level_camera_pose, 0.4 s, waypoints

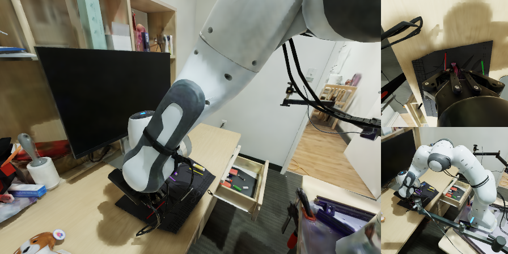R -113 500 368, 0 100 0, -81 1 59, 13. Camera 526, 3 45 89, 100 -6 0
R472625342500600500419501559013

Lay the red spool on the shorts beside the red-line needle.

R471626342500600500419500559000
